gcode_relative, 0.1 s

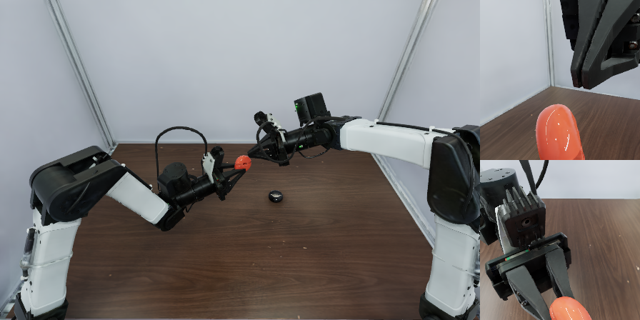R 366 -29 239, 1 93 -36, 100 0 2, 4. L 367 6 180, 48 -87 12, -87 -48 -5, 20. Camera -169 2 654, 77 0 -63, 0 -100 0

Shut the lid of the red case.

T1 G91 G1 X-0.4 Y0.4 Z-0.1 A0.3 B-0.1 C0.0 S3.1
T2 G91 G1 X0.0 Y0.0 Z0.0 A-0.1 B-0.1 C0.2 S9.2
